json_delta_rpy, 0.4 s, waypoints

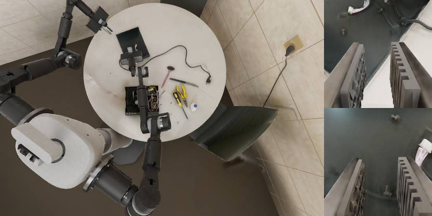R 628 213 46, 52 57 -64, 73 -68 -1, 19. L 629 368 139, 5 -71 -71, -100 -7 -1, 15. Camera 298 -293 1338, 10 7 -99, 58 -81 0

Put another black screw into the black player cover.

{"right": {"position": {"x": 17.1, "y": -46.9, "z": 25.1}, "rotation": {"roll": -15.4, "pitch": -9.0, "yaw": 17.2}, "grip": 0.23}}
